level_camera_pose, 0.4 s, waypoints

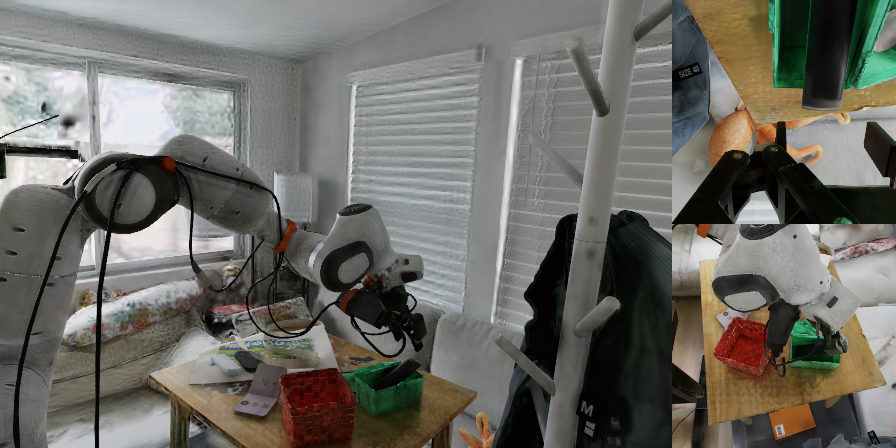R 179 390 924, 40 88 25, -55 1 83, 60. Camera 519, 1 14 99, 100 -4 0
R545597481540588525445501583060

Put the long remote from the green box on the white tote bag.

R551613486538589524448500585060
